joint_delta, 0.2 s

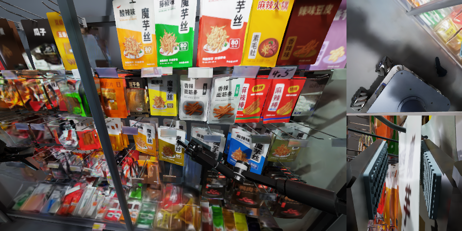R joints -30 54 -66 42 -59 31, 621 -46 132, 39 81 43, 90 -44 2, 23. L joints -55 -3 -110 76 -126 119, 344 490 197, 29 -1 -96, 60 -78 19, 84. Torso joints 81. Base. Camera 93 -1 502, 93 0 -38, -1 -100 -1

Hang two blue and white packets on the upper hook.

R482462481492476499501
